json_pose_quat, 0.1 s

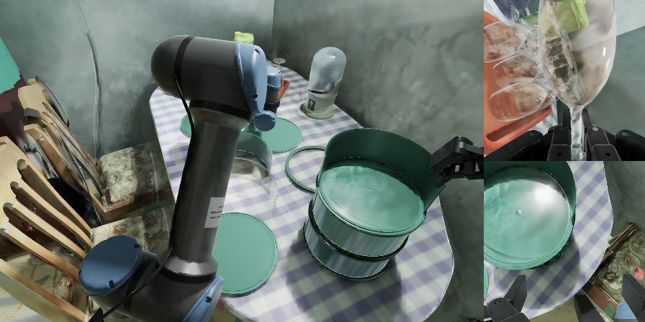R 272 -198 395, 38 0 -93, 0 -100 0, 87. L 876 349 158, 94 33 -11, 20 -28 94, 11. Camera -114 -7 703, 66 32 -68, 44 -90 0
{"right": {"position": [0.272, -0.198, 0.395], "rotation": [0.001, -0.981, 0.000, -0.192], "gripper": 0.087}, "left": {"position": [0.876, 0.349, 0.158], "rotation": [0.291, 0.526, 0.526, 0.602], "gripper": 0.011}}

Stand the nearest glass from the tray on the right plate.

{"right": {"rotation": [0.001, -0.982, -0.001, -0.191]}, "left": {"position": [0.850, 0.323, 0.155], "rotation": [0.119, 0.598, 0.443, 0.657], "gripper": 0.000}}
